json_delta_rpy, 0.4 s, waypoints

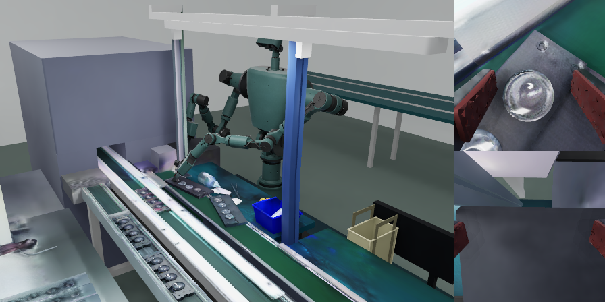R 323 -408 105, 28 1 -96, 3 -100 0, 86. L 503 -158 35, 49 -41 -77, -64 -77 0, 51. Camera 1325 1549 863, -52 -78 -34, -83 55 0

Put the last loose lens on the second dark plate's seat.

{"left": {"position": {"x": 1.5, "y": 4.0, "z": -1.9}, "rotation": {"roll": 0.5, "pitch": 0.2, "yaw": 0.2}}}
